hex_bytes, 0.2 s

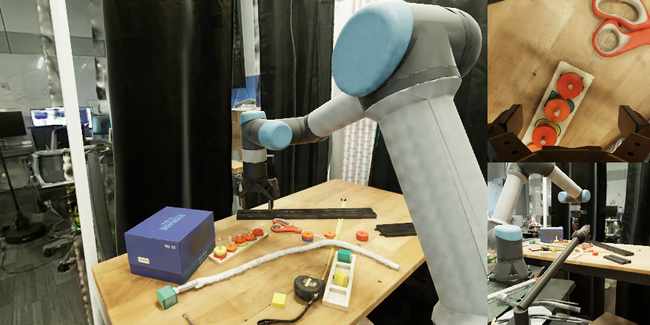R 24 354 830, 0 100 0, 95 0 -31, 85. Camera 466, -1 24 97, 100 5 0

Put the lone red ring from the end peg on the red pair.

7F98037F8800800800004
